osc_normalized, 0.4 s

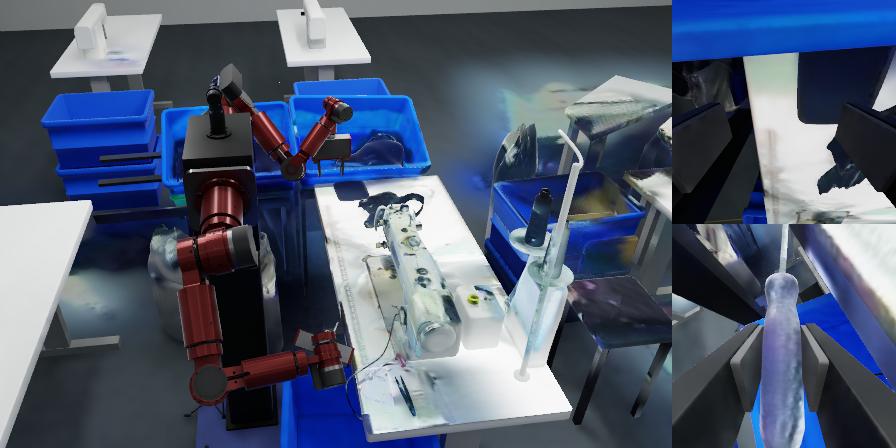R 240 -436 29, 7 58 -81, 90 -38 -20, 24. L 373 429 104, -1 -2 -100, 100 2 -1, 78. Camera 116 -1555 1228, 11 82 -56, 99 -14 0

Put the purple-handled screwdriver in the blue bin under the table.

[-0.224, -0.288, -0.173, 0.018, -0.049, 0.079, 0.68, 0.000, 0.000, 0.000, 0.000, 0.000, 0.000, -0.99]
